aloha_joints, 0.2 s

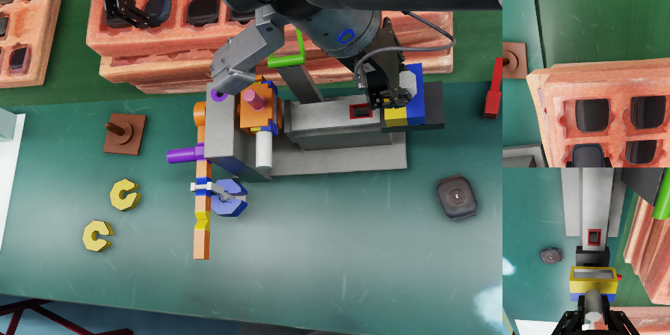R joints 109 31 -122 -108 30 65 62, 358 -162 177, 2 -27 -96, 100 6 0, 20. L joints -104 27 131 -67 131 -20 57, 506 177 152, 0 -18 -98, 100 -1 0, 40. Camera 149 -197 696, 21 34 -92, 8 -94 -34
[-1.822, 0.477, 2.291, -1.176, 2.280, -0.357, 1.002, 0.57, 1.908, 0.543, -2.126, -1.880, 0.532, 1.133, 1.089, 0.28]

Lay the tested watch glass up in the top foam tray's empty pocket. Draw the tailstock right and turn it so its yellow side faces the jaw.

[-1.819, 0.474, 2.290, -1.172, 2.280, -0.353, 1.004, 0.35, 1.906, 0.533, -2.123, -1.876, 0.535, 1.139, 1.088, 0.00]
